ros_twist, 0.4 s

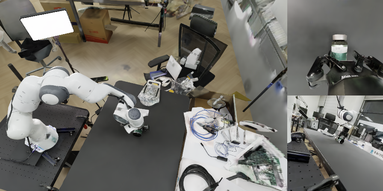R 609 231 42, 0 19 -98, 100 5 2, 83. Camera 770 -262 1188, -14 56 -81, 97 24 -1

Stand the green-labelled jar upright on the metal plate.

twist: {linear: {x: -0.001, y: 0.030, z: 0.001}, angular: {x: -0.67, y: -0.03, z: -0.01}}
gripper: {position: 0.084}
